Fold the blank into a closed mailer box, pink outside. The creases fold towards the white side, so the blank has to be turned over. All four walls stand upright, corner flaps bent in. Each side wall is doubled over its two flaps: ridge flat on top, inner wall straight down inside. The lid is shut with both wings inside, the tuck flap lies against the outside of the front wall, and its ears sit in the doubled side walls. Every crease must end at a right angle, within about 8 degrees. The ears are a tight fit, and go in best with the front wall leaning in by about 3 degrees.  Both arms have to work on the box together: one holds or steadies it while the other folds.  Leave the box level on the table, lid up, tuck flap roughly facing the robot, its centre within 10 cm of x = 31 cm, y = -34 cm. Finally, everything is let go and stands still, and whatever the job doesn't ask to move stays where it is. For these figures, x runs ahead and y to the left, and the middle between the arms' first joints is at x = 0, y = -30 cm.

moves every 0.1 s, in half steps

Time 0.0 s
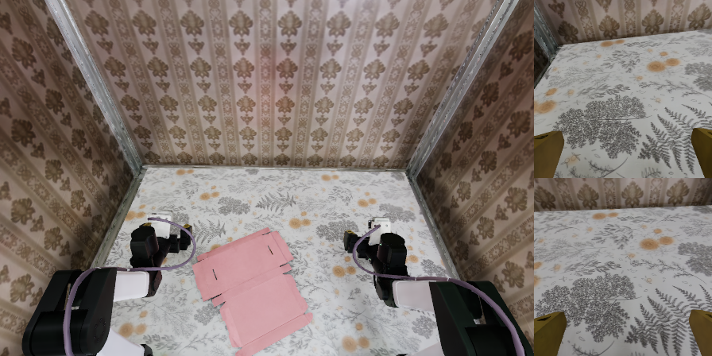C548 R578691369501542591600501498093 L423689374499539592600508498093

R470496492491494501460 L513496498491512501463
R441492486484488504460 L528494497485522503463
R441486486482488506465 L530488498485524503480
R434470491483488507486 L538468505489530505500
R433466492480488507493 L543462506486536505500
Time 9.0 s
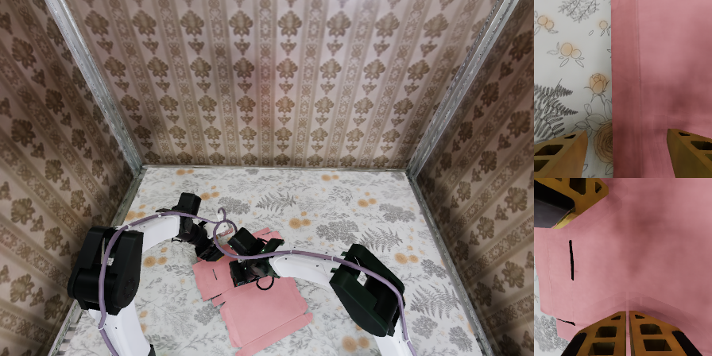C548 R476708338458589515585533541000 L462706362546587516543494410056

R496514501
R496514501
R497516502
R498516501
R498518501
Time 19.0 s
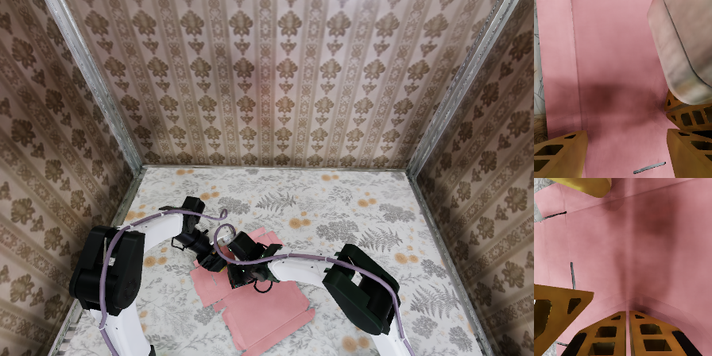C548 R473711339452586517582537543000 L466704348552585494542468415056

R519526496496502491500 L496494545511498492500
R519526496496502491500 L497496551515498494500
R519526496496502491500 L496496552515498494500
R519526496496502491500 L496498550516498496500
R519526496496502491500 L499498540515500497500
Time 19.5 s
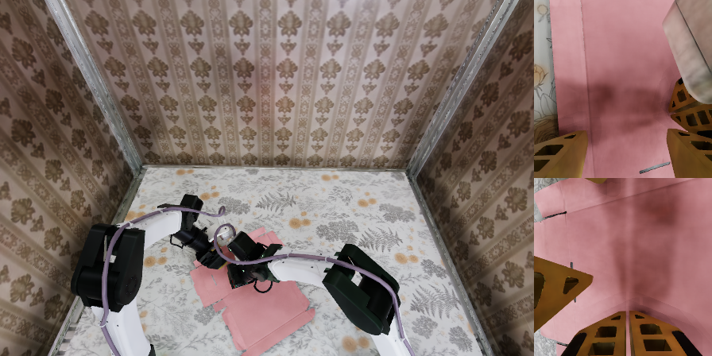C548 R473711339452586517582537543000 L466703351554584495543468415056

R519526496496502491500 L501500529510500497500
R519526496496502491500 L502498520509500499500
R519526496496502491500 L502500513
R519526496496502491500 L501500504
R519526496496502491500
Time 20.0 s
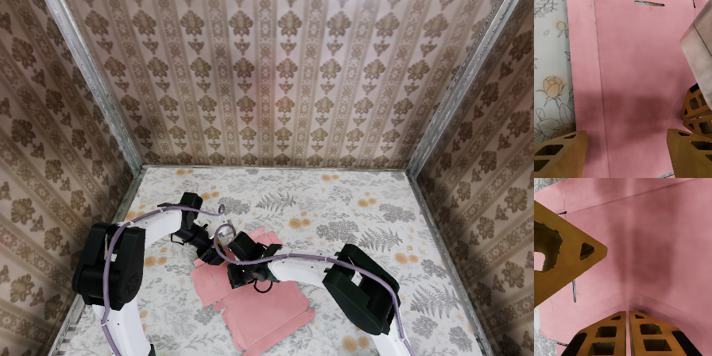C548 R473711339452586517582537543000 L466703354555583499542471414055

R519526496496502491500
R519526496496502491500 L499500496
R519526496496502491500 L499500496
R519526496496502491500 L499500496
R519526496496502491500 L499500496
R519526496496502491500 L499500496
R519526496496502491500 L499500496
R519526496496502491500 L499502496
R519526496496502491500 L498502497
R519526496496502491500 L498502497
R519526496496502491500
R519526496496502491500
R519526496496502491500 L486502505509492506500
R519526496496502491500 L475504513521484512500
R519526496496502491500 L472510520526486516500
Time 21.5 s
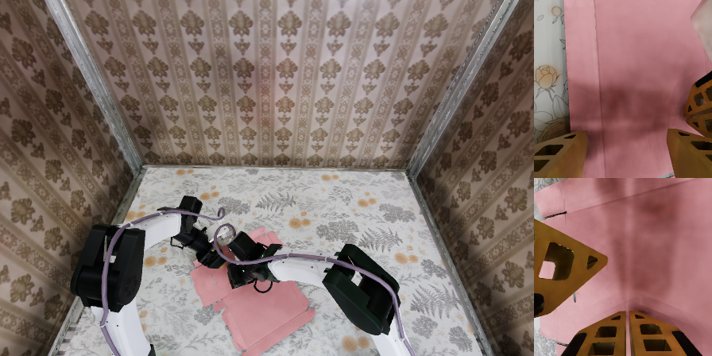C548 R473711339452586517582537543000 L465706352553585501545473415055

R519526496496502491500 L476502535531490515500
R519526496496502491500 L482500547531494512500
R519526496496502491500 L487504537524496510500
R519526496496502491500 L490506524517496507500
R519526496496502491500 L494504519514498505500
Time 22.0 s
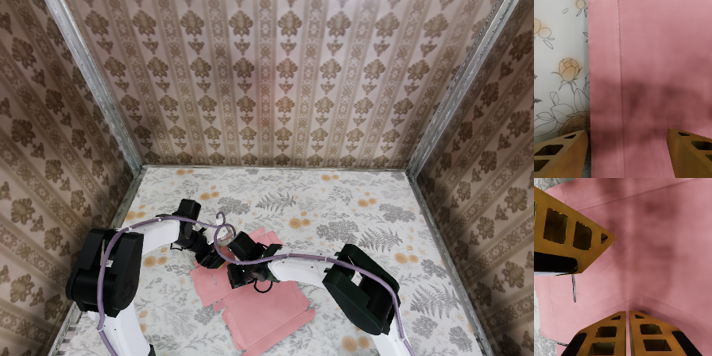C548 R473711339452586517582537543000 L463709356549586511549483414055

R519526496496502491500 L494506516511498505500
R519526496496502491500 L495508514510498503500
R519526496496502491500 L495510511508498504500
R519526496496502491500 L496508508507498503500
R519526496496502491500 L495504511505498504500
